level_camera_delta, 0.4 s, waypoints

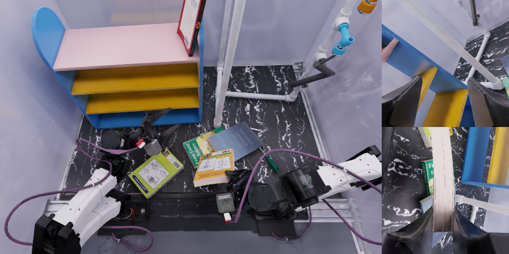R 99 722 238, -74 54 40, -17 -73 66, 22. L -79 649 412, 91 -21 35, 38 75 -54, 62. Camera 963, -2 86 51, 100 3 0

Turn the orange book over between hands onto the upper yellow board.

R492450514511505517478 L517585435504542520501
